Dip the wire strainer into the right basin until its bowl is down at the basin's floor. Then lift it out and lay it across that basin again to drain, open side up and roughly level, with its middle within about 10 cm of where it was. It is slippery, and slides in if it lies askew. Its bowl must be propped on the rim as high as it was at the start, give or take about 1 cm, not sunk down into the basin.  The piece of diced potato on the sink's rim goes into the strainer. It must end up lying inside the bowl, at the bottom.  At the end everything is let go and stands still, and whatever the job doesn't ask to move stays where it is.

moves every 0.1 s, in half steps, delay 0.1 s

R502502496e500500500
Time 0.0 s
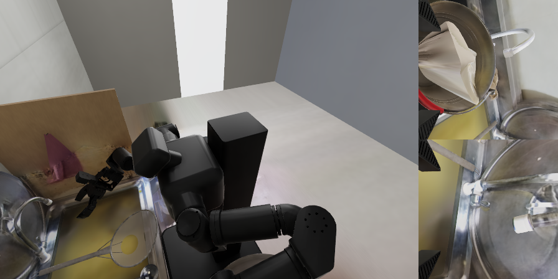C538 R339715378432558456447502585108e441709443 L438686269421560490489502599108e563616306

R506510483497496496500e497500501
R514522464494490490500e493498501
R520532452491488487500e489498504
R525534441488486483500e487498504
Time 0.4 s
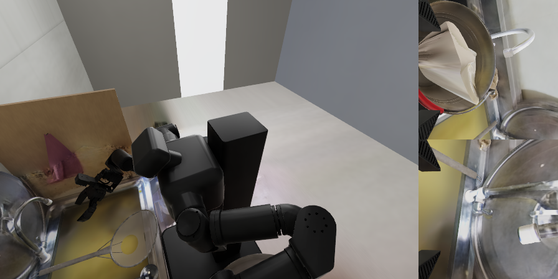C538 R341717373436559451444507582108e440709443 L438686269421560490489502599108e563616306

R534542432486484479500e484496505
R538542430483486476500e482496504
R545546429481486470500e479496505
R548542432480486465500e478494504
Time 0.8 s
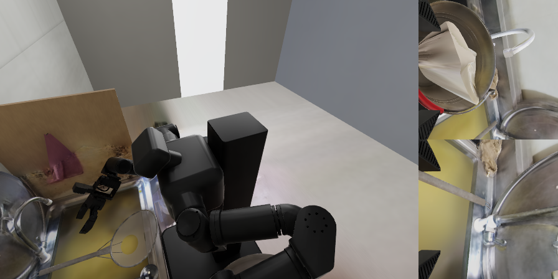C538 R350726357454562436438530572108e437708444 L438686269421560490489502599108e563616306

R549540439481490463500e477494506
R545534447479494462500e478494507
R547530452479494458500e478494507
R540528462481498457500e477492506
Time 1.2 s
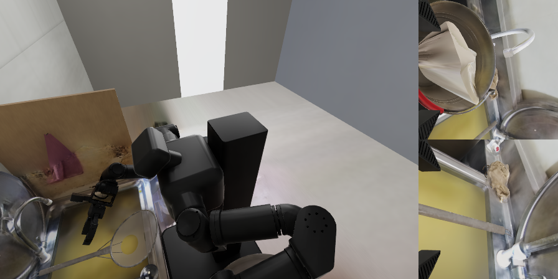C538 R359731346473560425444554563108e433707445 L438686269421560490489502599108e563616306

R531522471483502458500e477492506
R526520480484504456500e479492505
R518518487486506457500e479492505
R508516493489506461500e481492506
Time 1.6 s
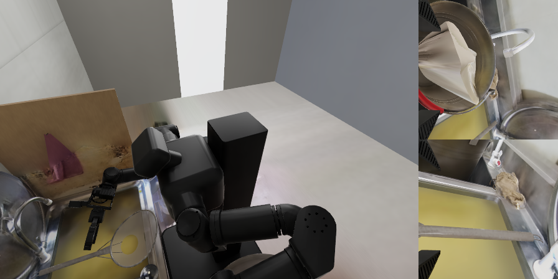C538 R365734340491555417465577554108e429706446 L438686269421560490489502599108e563616306

R505514498491506464500e482494504
R500512500493508470500e487494504
R499512502495508475500e491496504
R499510502498504481500e492496503
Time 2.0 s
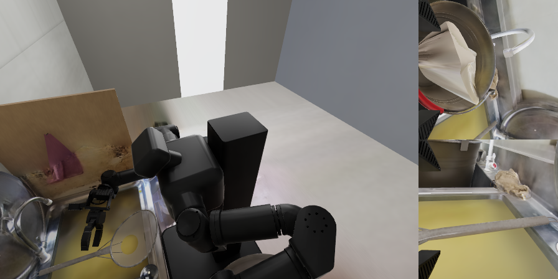C538 R366736339499550413488586549108e426705447 L438686269421560490489502599108e563616306

R499506502499502488500e493498501
Re497498501
R499504502
hold
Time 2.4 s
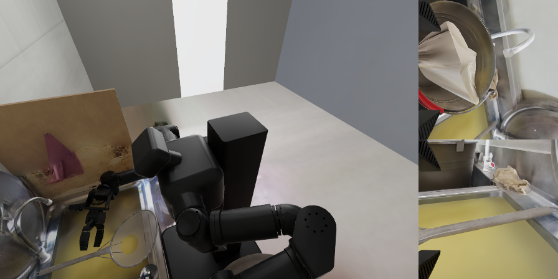C538 R366737339501549413495587549108e425704447 L438686269421560490489502599108e563616306

hold
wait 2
R500512500488500501492
R503524499478498500492
R502528505486500497493
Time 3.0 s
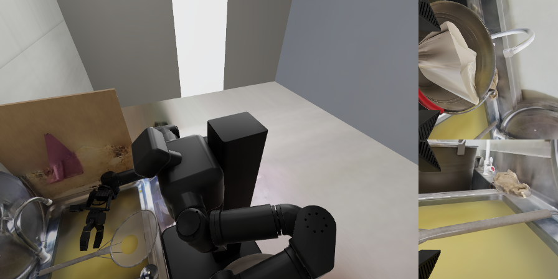C538 R366738339501543410493590543106e425704447 L438686269421560490489502599108e563616306

R500522504487500498482
R499514502482500500485
R500522504485500499488
R501516503490500497495
